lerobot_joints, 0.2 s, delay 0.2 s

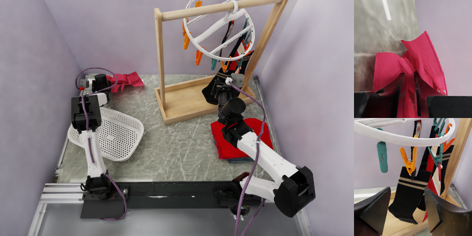R joints 30 65 48 30 36 -9, 370 -208 367, 98 -11 19, -12 -99 2, 52. L joints 8 138 91 19 -21 -74, 628 417 46, 77 46 -44, 56 -17 81, 12. Camera -176 5 957, 52 -2 -85, 0 -100 2
{"right_j1.pos": 29.8, "right_j2.pos": 64.6, "right_j3.pos": 47.6, "right_j4.pos": 30.2, "right_j5.pos": 35.8, "right_j6.pos": -8.8, "right_grip.pos": 60, "left_j1.pos": 7.8, "left_j2.pos": 137.7, "left_j3.pos": 90.7, "left_j4.pos": 18.8, "left_j5.pos": -20.6, "left_j6.pos": -74.2, "left_grip.pos": 15}

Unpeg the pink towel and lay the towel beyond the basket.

{"right_j1.pos": 29.8, "right_j2.pos": 64.5, "right_j3.pos": 47.6, "right_j4.pos": 30.2, "right_j5.pos": 35.8, "right_j6.pos": -8.8, "right_grip.pos": 61, "left_j1.pos": 7.9, "left_j2.pos": 138.3, "left_j3.pos": 90.6, "left_j4.pos": 19.0, "left_j5.pos": -20.7, "left_j6.pos": -74.1, "left_grip.pos": 0}
